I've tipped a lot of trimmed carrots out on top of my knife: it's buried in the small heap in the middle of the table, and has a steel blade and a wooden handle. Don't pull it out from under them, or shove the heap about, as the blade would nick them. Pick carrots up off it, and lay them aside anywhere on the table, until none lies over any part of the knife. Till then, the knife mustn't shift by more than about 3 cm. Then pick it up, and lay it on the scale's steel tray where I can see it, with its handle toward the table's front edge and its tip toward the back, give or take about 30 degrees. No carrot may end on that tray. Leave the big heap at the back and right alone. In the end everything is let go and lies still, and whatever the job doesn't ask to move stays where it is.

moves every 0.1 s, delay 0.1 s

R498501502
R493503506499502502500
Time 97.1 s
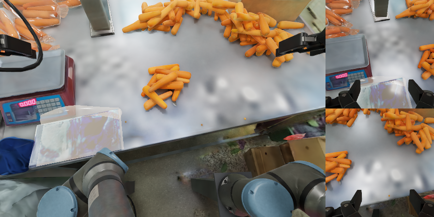C567 R587587330501590544600497502088 L405582323497588547600501504087

R485507512498505503500
R477512519497508505500
R468515524497510507500
R461520528496512508500
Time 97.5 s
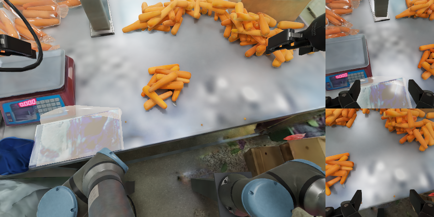C567 R582590335500591542600502495088 L405582323497588547600501504087

R454524530495514509500
R448529531494516509500
R443532530493517509500
R438536527493518509500
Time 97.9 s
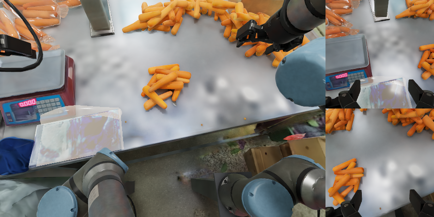C567 R565599346497593536597512477088 L405582323497588547600501504087

R435540525492519508500
R433544520492520508500
R433546516492520507500
R433547511492520506500
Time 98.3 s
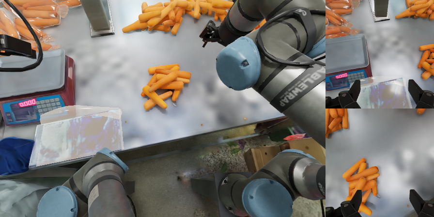C567 R542614354495596528586518453088 L405582323497588547600501504087

R436547507492519505500
R439546503493518504500
R445544499494517503500
R451541497494515502500
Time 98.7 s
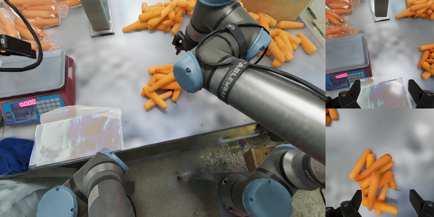C567 R520631357495598520572517432088 L405582323497588547600501504087

R458535495495513502500
R466529495496511502500
R474522495497508501500
R485515497498505500500
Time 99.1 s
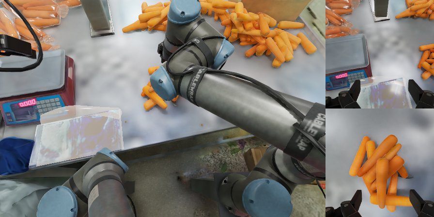C567 R505644356495599515559515421088 L405582323497588547600501504087

R493506499
R498501500
hold
hold
